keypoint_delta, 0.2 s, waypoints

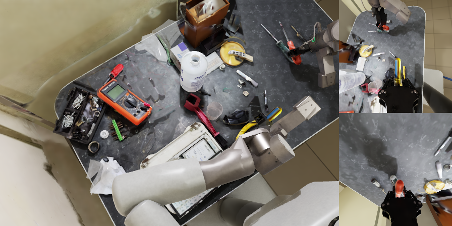R 453 914 474, -7 96 27, -97 0 -24, 26. L 298 834 197, 32 82 47, 66 17 -73, 22. Camera 985, -1 97 26, 100 1 0

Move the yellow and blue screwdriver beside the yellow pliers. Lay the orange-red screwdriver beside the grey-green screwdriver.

R518499519475500498512500502 L535502497491497508517504481
